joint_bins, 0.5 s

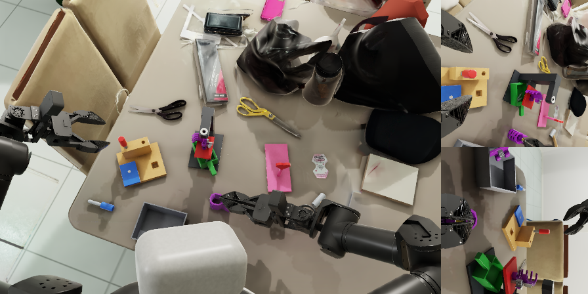R joints -78 -61 129 -107 -54 -27 8, 370 -48 67, 29 89 -34, 95 -31 1, 0. L joints -26 61 -11 -98 22 36 -73, 505 304 189, 29 -70 -66, -93 -38 0, 65. Camera 32 -48 1164, 42 2 -91, 7 -100 1

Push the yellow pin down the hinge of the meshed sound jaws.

119 119 128 115 126 137 130 0 128 128 128 128 128 128 128 183
